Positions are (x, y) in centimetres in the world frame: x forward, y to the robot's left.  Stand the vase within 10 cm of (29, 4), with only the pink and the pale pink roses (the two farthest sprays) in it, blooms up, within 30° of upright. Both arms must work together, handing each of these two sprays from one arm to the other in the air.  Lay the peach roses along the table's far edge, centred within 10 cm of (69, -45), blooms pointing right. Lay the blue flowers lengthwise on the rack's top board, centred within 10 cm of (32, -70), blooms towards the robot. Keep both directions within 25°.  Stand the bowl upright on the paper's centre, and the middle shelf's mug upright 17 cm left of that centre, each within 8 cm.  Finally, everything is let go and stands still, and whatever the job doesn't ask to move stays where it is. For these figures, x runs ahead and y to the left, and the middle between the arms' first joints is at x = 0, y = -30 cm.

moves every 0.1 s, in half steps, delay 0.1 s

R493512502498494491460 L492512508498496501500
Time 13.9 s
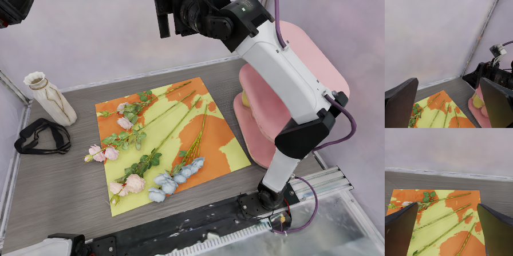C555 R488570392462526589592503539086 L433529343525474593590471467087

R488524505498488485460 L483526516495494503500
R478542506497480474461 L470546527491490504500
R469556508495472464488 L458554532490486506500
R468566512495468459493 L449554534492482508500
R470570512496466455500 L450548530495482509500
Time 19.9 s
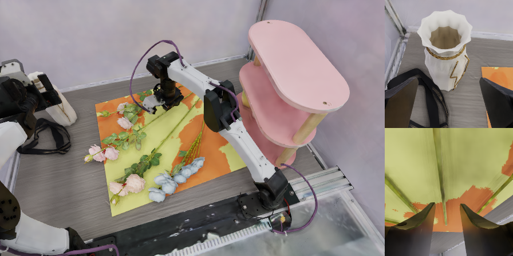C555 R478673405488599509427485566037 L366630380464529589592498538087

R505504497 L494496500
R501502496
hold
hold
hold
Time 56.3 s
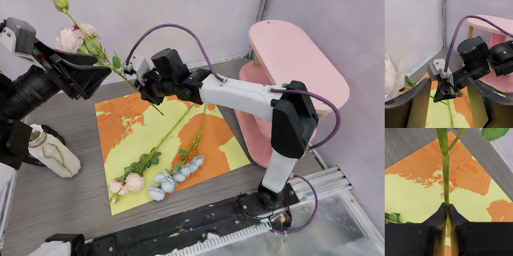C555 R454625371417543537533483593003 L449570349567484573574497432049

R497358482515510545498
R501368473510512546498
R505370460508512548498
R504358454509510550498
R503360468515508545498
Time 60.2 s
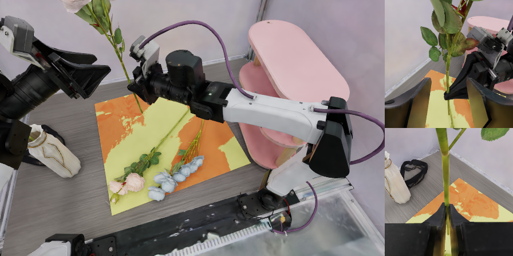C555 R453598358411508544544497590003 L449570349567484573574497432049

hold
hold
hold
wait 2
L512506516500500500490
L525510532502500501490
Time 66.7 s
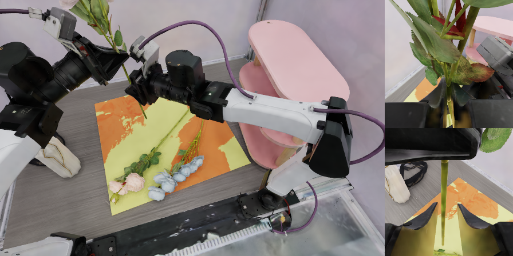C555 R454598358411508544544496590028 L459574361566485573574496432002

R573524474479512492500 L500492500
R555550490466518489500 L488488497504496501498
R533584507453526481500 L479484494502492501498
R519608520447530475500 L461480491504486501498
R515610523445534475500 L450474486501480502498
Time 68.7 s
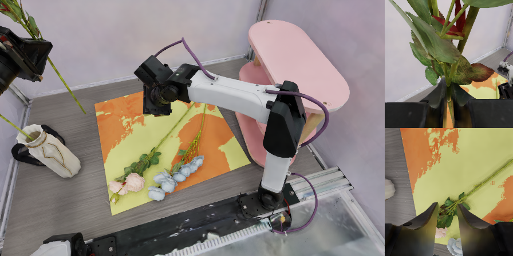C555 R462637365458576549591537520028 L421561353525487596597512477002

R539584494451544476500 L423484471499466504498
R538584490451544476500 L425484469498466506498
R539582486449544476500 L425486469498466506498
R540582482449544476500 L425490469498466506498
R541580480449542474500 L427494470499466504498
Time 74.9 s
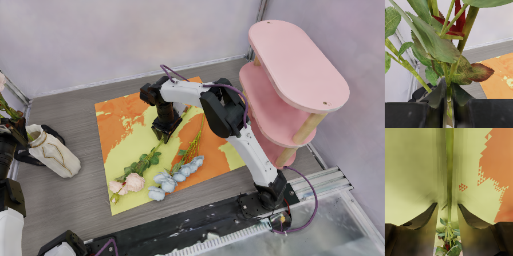C555 R469682365501600499584499446028 L383607339484492598597518517003

R502504499 L507538498504506501498
R502504499 L504540499
R502504499 L504536499
R502504499 L506532502
R502504499 L506538502
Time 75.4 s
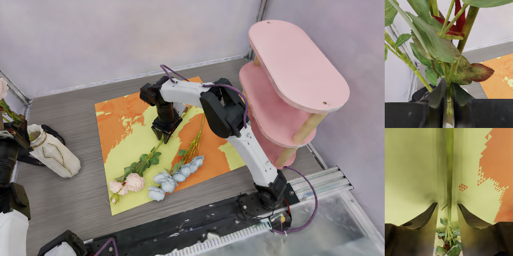C555 R469682365501600499584499446028 L383610338485490598597518517003

R502504499 L504542501
R502504499 L504542499
R502504499 L504536499
R502504499 L506530500
R502504499 L508526502
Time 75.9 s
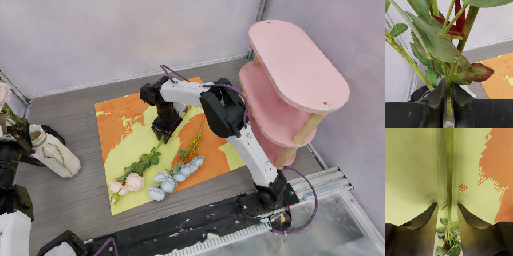C555 R469682365501600499584499446028 L383612338485489598597519517003

R502504499 L508526502
R502504499 L506528502
R502504499 L506526502
R502504499 L506514502
R502504499 L504504501
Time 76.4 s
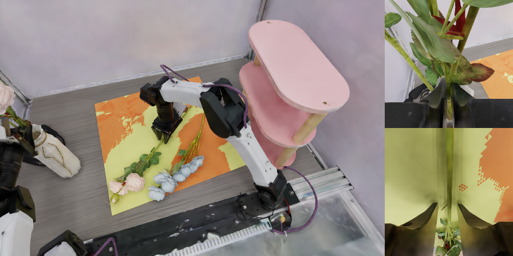C555 R469682365501600499584499446028 L383615338486491599597518516003

R502504499
R502504499
R502504499
R502504499
R502504499
R502502499501500498472 L502500501500500500540
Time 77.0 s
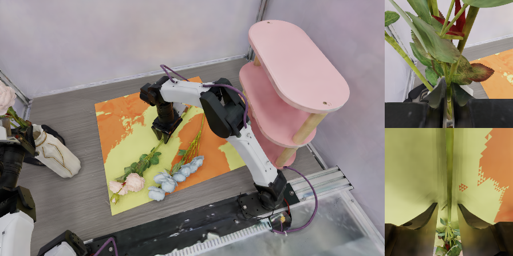C555 R469682365501600499584499446028 L383615338486490599597518515003

R502502499501500498472 L500502500498500499540
R504502499499500496483 L500502500498500499540
L498502499498498499511
L500502500498498499506
hold
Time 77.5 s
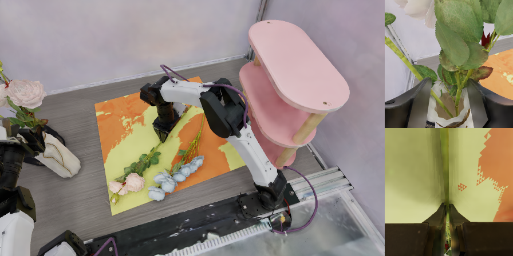C555 R470682364501600498584498446004 L384615338487490599597518515049

R499474502 L501498480
R500446500502500499498 L502494461
R499418498501490502498 L508492448
R498390493504482507498 L508496446
R493372494505476512498 L512510456495504495500
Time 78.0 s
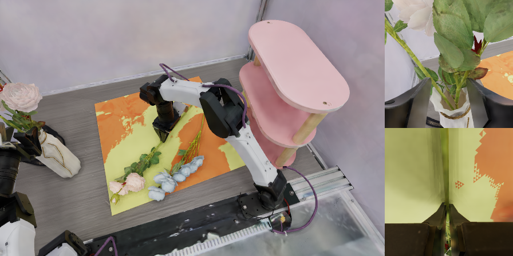C555 R470679364502600497586496448003 L384610331485486598596521518049

R498362491508468515498 L518518455492506492500
R503350490510460517498 L526522451491506489500
R505364489508464517498 L526522459491506489500
R512362493512460518498 L529522462491506489500
R519362497514454516498 L528522466491506489500
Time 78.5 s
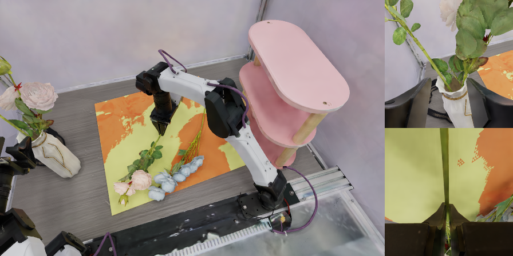C555 R470667364500600498594499466003 L388608322485485598596523518049

R526368505519448515498 L519524476491504487500
R529370516522446517498 L514518485492504490500
R534386526526446511498 L509518498492506490500
R539396533529446508498 L502516501494504490500
R535404541533444507498 L500510500496502493500
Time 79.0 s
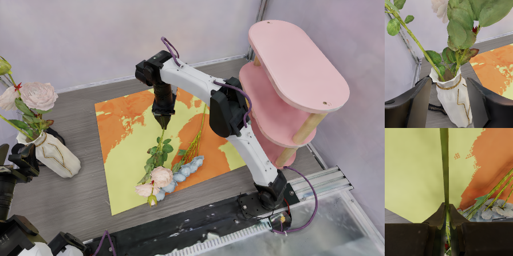C555 R473659366498600501600502492003 L390609319486488598596521516049

R532412542534444505498 L498508499497500495500
R527418547534444503498 L498506499
R521418553536446504498 L498504499
R515424558537446502498
R515436558536446497498
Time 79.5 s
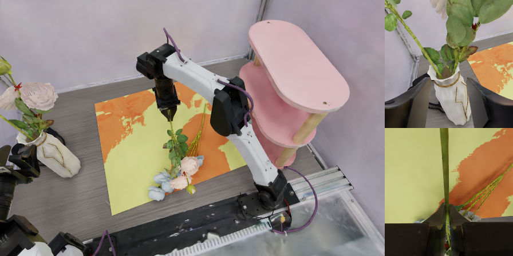C555 R477655372498599511597499525003 L391611319486489598597519516049

R512446563536448495498
R507456564535448493498
R501462571536448491498
R495466578538450492498
R490464580538450492498
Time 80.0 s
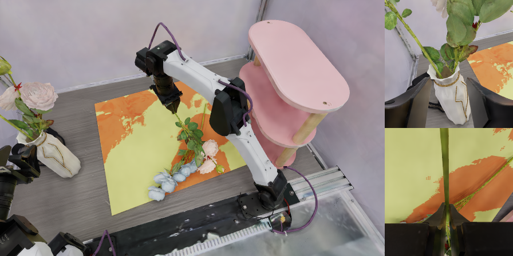C555 R479654381500597523582487556003 L390611319486490598597519516049

R490462582538450492498
R485458585539450492498
R484456587539450492498
R481454590539450492498
R478454594539450492498
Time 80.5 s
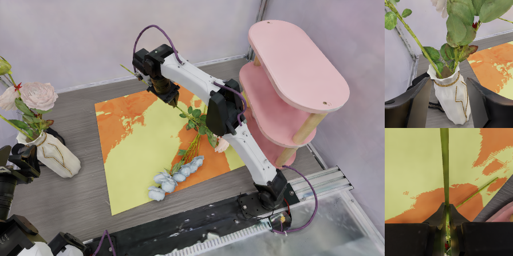C555 R479656391500594533562474574003 L390611319486490598597519516049

R476456597539452492498
R473456598539452492498
R470454602539452492498
R469454606541450493498
R471458612541450493498
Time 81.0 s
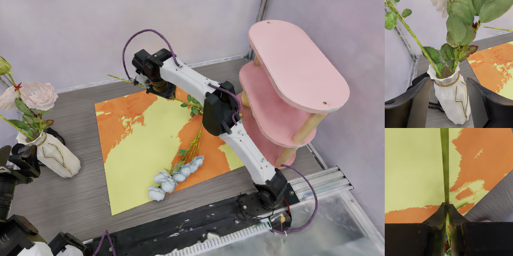C555 R476660404497590543533460585003 L390611319486490598597519516049

R473462615541450493498
R476472618539452492498
R480484617536454491498
R480480596531462494498
R480478594530464498498
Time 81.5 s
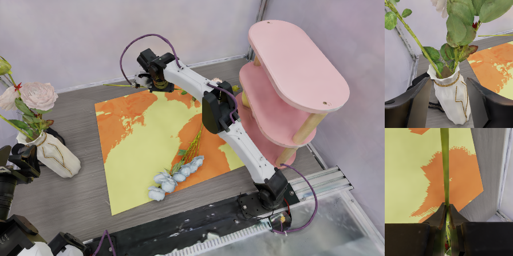C555 R475667422491585553501447585003 L390611319486490598597519516049

R478468596531462502498
R475456593531464507498
R480464596531464507498
R485476593530466504498
R485482585528466504498
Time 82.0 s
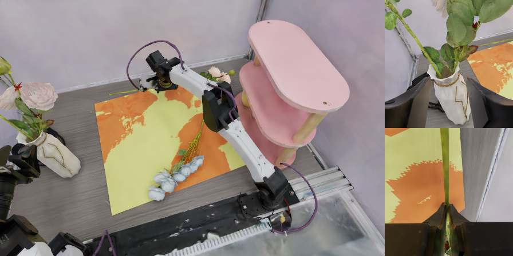C555 R476673435484581556482441579003 L390611319486490598597519516049

R482474566523474506498
R480470550523480508498
R478462542522486512498
R477460537522488512498
R480452536519490514498
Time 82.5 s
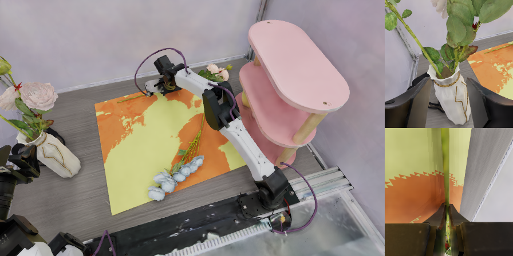C555 R476681442480579558472439574003 L390611319486490598597519516049

R486456527516494511498
R490462520512496509498
R493468517510496509498
R496474514508498508498
R499480510506498508498
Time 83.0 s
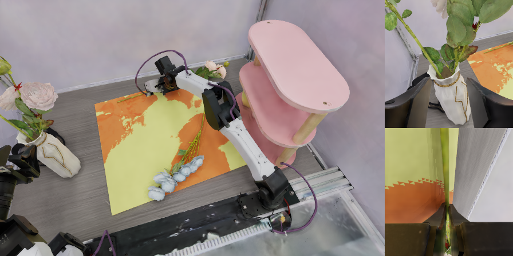C555 R475681445477576562471435570003 L390611319486490598597519516049

R502482507502500507498
R503482503500500506498
R506482502498500506498
R504482501498500506498
R504482499498502506498
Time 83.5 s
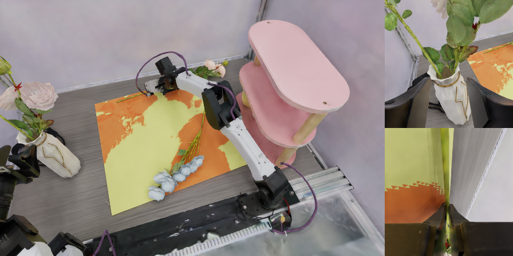C555 R475681446476574563470432567003 L390611319486489598597519516049

R506482500496502505498
R506482500496502505498
R506482500496502505498
R504482499496502505498
R506482500496502505540
R506482500496502505540
R507484498496502505540
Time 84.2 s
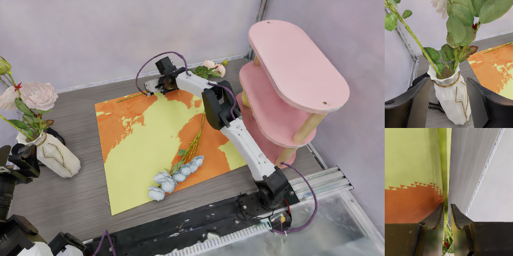C555 R474678449474570567472428564039 L390611319486489598597519516049

R511502482487500501512
R514506481485500500508
R515510477484500498500
R515510477484500498500
R515510477484500498500
R515510477484500498500
R518488465484500498500
R523466454484500498500
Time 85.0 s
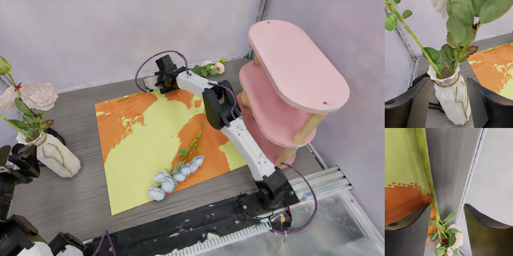C555 R473677449473568568473427563049 L390611319486489598597519516049

R526440437485504496500
R523412430488508497500
R515394421499522496500
R506374419514534495500
R505354422526544497500
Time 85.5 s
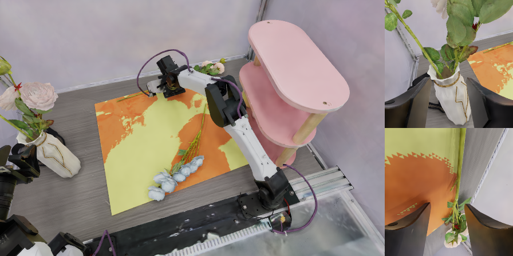C555 R480678439483577561469437571050 L390611319486489598597519516049

R499354452530536504500
R516340465535542508500
R522354487532534511500
R546350484535542508500
R553344473538544506500
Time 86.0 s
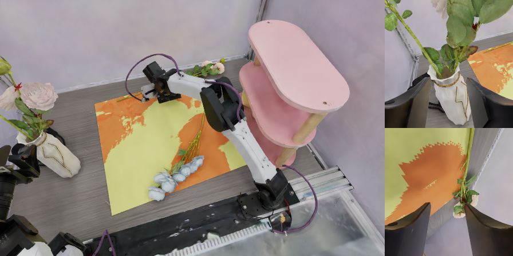C555 R480670428501574568475435571050 L390611319486489598597519516049

R541354478535536510500
R545344473539538509500
R528360483534530511500
R547356473537536508500
R557352466540542507500
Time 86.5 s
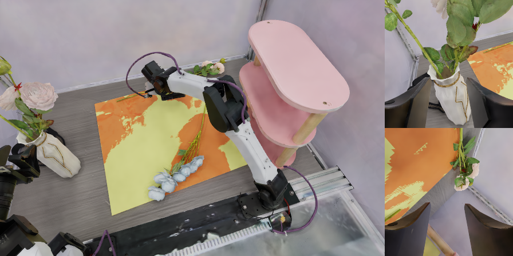C555 R489662424518566573483429568050 L390611319486489598597519516049

R548360470537534510500
R556350463541538509500
R565348458546540506500
R553364465542534507500
R563362459545536504500
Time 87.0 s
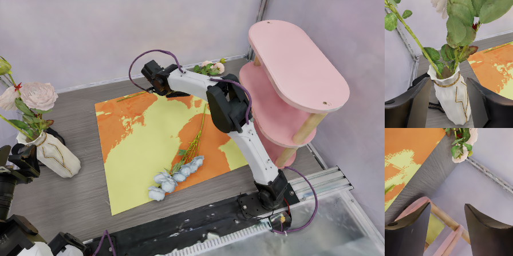C555 R498652419535556575491422562050 L390611319486489598597519516049

R572358456547538503500
R561370461542532505500
R570362457546534504500
R569366459546532504500
R571372459545530502500
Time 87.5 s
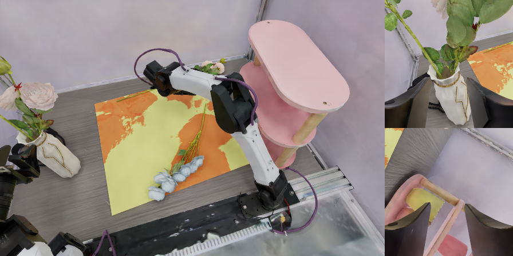C555 R509643413552542575496414551050 L390611319486489598597519516049

R564378464543526503500
R556386470540522505500
R549394474538520506500
R546400477536516506500
R541404480533514507500
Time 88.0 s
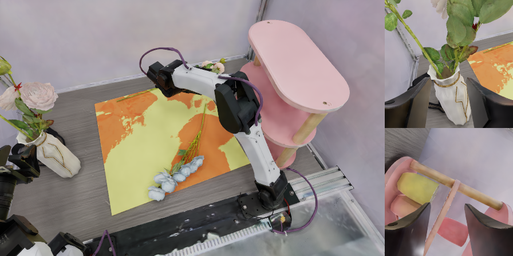C555 R516637410560533573497410544050 L390611319486489598597519516049

R536404481533512507500
R534402482533512507500
R534404482531512507500
R534404482531510507500
R529406485531508508500
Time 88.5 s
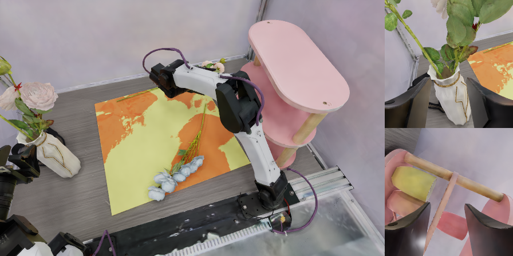C555 R519635408564529571496408540050 L390611319486489598597519516049

R524410488530506510500
R520412489528506510500
R518416488526506509500
R517418490526506511500
R515418492526504511500
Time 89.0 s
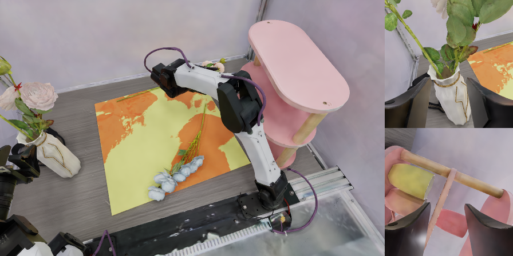C555 R521633407565527571497408538050 L390611319486489598597519516049

R512422495524504511500
R510434494520502510500
R505458497515502506500
R502488499
R497510503
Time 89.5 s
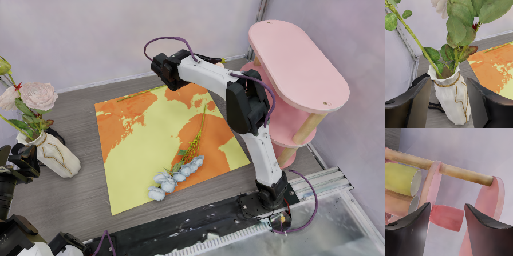C555 R523621406565521573502403526050 L390611319486489598597519516049

R497518503
R497518503
R497516503
R497516503
R497516503
R497516503
R497516503494498498500
R498516501494498498500
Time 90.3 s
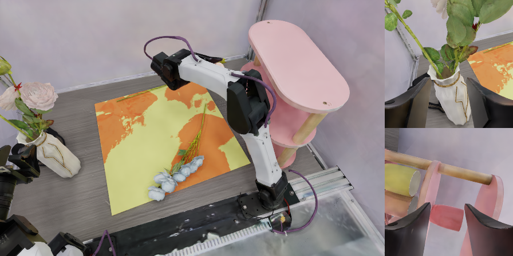C555 R523621407565520573503403525050 L390611319486489598597519516049

R498514501494498498500
R498510501
R498506501
R498506499
R500506500
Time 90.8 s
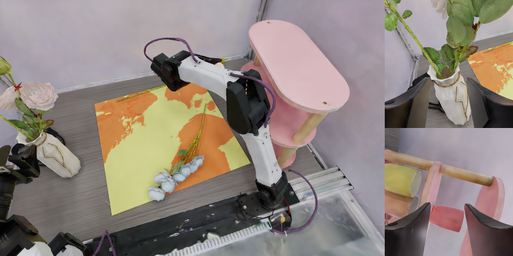C555 R523622407565521573501404526050 L390611319486489598597519516049

R500504500
hold
hold
hold
hold
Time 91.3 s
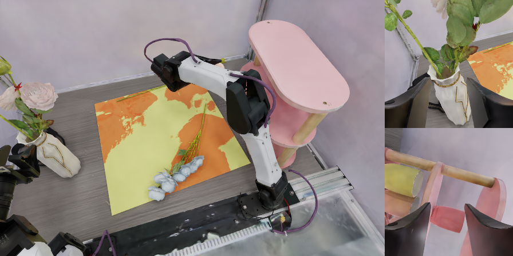C555 R523623407565522573501404528050 L390611319486489598597519516049

R495472486504496507476
R491446473508492515476
R490404454515486527483
R495362436522482539500
R497372443522484535500
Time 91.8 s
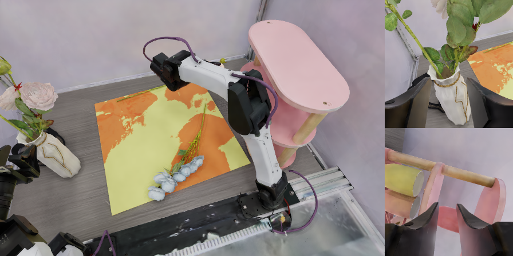C555 R521618404560525576507404526026 L390611319486489598597519516049

R513364444522484539500
R524372449520484539500
R540372451521482545500
R557360449523482552500
R579364453524482554500
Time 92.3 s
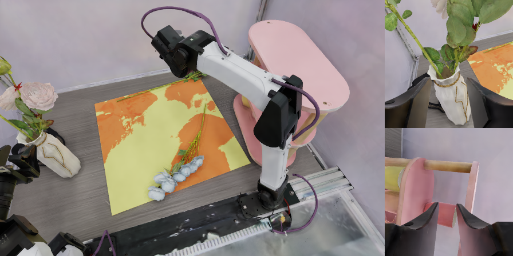C555 R524597396548527583526405516026 L390611319486489598597519516049

R592374459524482554500
R593404472522484548500
R582428479517484542500
R566446485517482538500
R537464494511484528500
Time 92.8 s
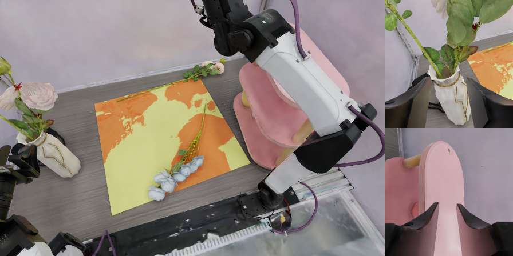C555 R544577388536528589552415506026 L390611319486489598597519516049

R539470492513484528500
R546470490517484529500
R562468486518486532500
R571460476523488535500
R565456474527486537500
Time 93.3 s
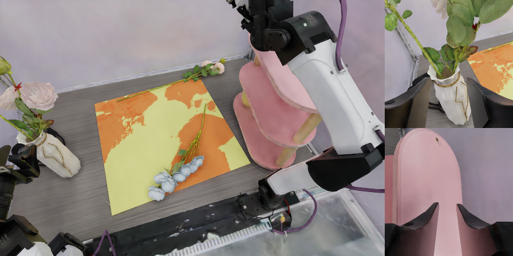C555 R558575387530530590564423504026 L390611319486489598597519516049

R542466483525484530500
R540472484525484530500
R537474485527482530500
R547474482528484533500
R549468474532486534500
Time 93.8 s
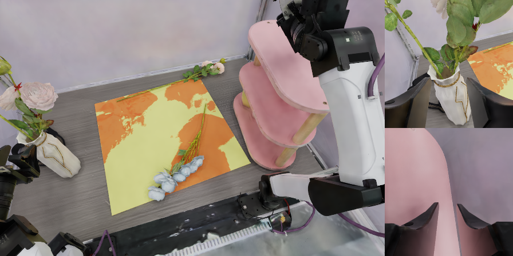C555 R577574381528528592577436496026 L390611319486489598597519516049

R534462474535482532500
R527464478535480530500
R522468481534480526500
R519468484534480526500
R517468482535480524500
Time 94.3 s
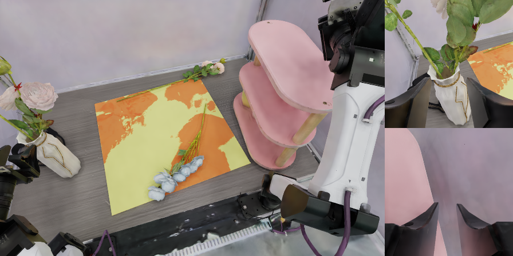C555 R593574373529521593586452484026 L390611319486489598597519516049

R516464479535480522500
R515464475534480520500
R513464475533478517500
R514468471533478517500
R513474468531478517500
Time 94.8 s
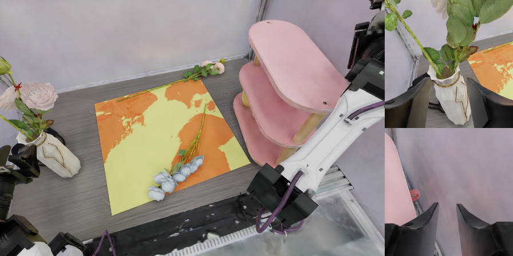C555 R607574365530512594592470474026 L390611319486489598597519516049

R511482459530478519500
R508486455528476518500
R499500450526476518500
R492512452522474518500
R480512466517474513500
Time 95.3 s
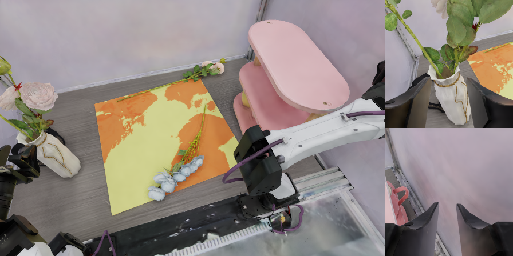C555 R617578354531504595594489469026 L390611319486489598597519516049

R471524476515474514500
R470538481513476514500
R471542486510480515500
R471548494508484515500
R469552506509486513500
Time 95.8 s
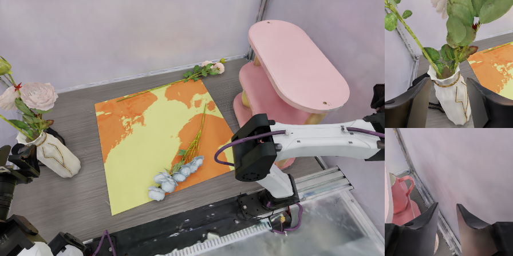C555 R618589347526499597596507475026 L390611319486489598597519516049

R468560510509488513500
R469560516509490513500
R469546521508492510500
R470536525507492506500
R473526524505494504500
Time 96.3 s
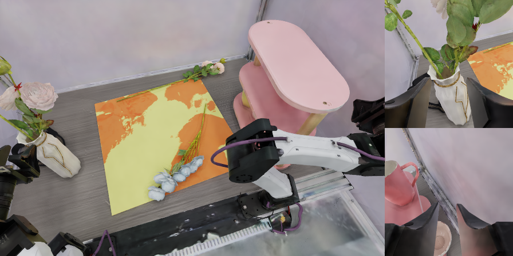C555 R615604348522498598595522479026 L390611319486489598597519516049

R481518518506496502500
R486514513506498502500
R488510513504498501500
R488506513
R489504511502498499500
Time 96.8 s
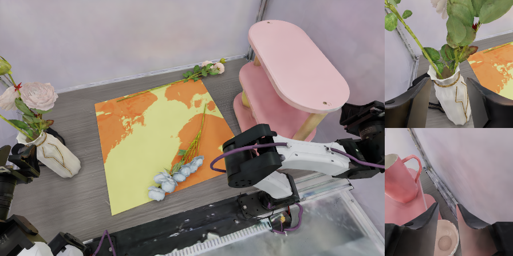C555 R613610351520497598594527482026 L390611319486489598597519516049

R489506509504500499500
R489508509
R487508511504498501500
R489498509
R490494506
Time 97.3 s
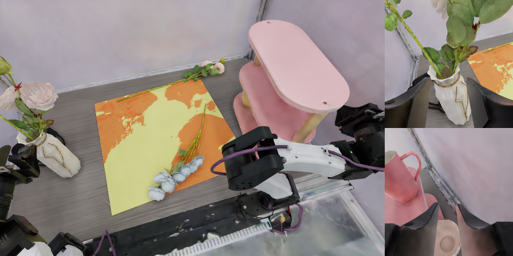C555 R612613352520496598594530482026 L390611319486489598597519516049

R493490504
R493492504
R493492504
R493492504
R493494504
